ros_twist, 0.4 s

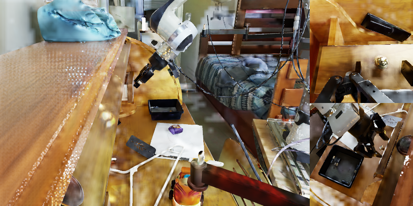R 688 -99 206, 67 23 -71, -31 95 1, 61. Camera 375 808 512, 22 -89 -39, -97 -24 0

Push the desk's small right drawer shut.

twist: {linear: {x: 0.056, y: 0.018, z: -0.001}, angular: {x: 0.00, y: 0.00, z: 0.00}}
gripper: {position: 0.060}
